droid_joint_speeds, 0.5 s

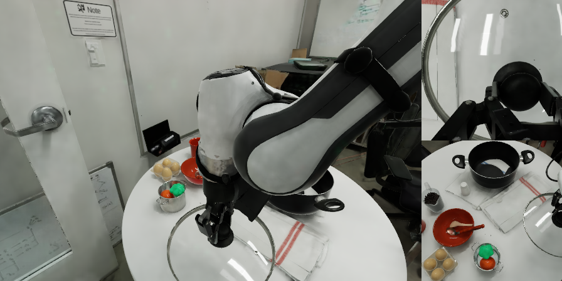R joints 26 44 -6 -99 5 142 20, 619 238 144, -2 0 -100, 4 100 0, 47. Camera 454 509 533, 51 -73 -46, -81 -58 1

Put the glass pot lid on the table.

[0.08, 0.48, 0.03, 0.54, 0.00, -0.06, 0.13, 0.92]
